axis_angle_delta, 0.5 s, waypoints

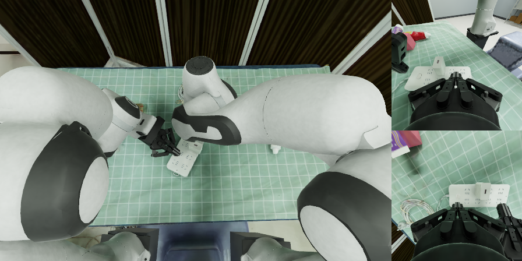R 474 18 106, 0 0 -100, -92 40 0, 1. L 353 92 83, -31 -70 -64, -92 40 1, 1. Camera 124 24 852, 38 -1 -92, 4 -100 2

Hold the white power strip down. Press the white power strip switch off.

right position: -0.1 0.4 -3.0; gripper: 0.0
left position: -1.2 -2.2 -2.7; rotation: 0.62 -0.70 0.36 0.3; gripper: 0.0
